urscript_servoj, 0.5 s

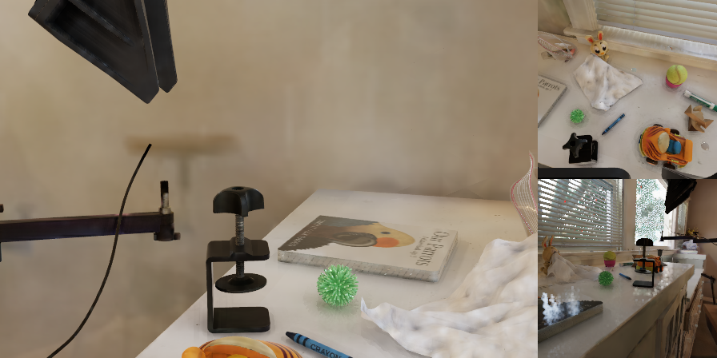R joints 0 71 71 -40 1 1, 338 1 223, 76 0 -65, -1 -100 -1, 73. Camera 421 -465 253, 0 98 -21, 100 0 0
servoj([0.0065, 1.2416, 1.2424, -0.7016, 0.0102, 0.0170])
rq_move(2)

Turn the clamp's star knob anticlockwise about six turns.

servoj([0.1506, 1.4261, 1.4240, -0.8378, 0.1528, 0.2537])
